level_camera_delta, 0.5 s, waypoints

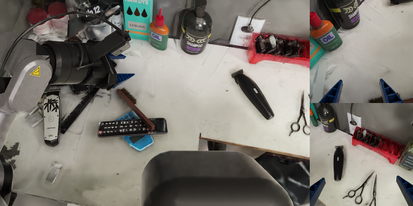R 446 598 347, -32 57 76, 92 -2 40, 101. L -55 716 483, 66 62 43, 43 15 -89, 50. Camera 831, 2 88 47, 100 -3 0

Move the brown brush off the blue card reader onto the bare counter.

L512502493501537528500
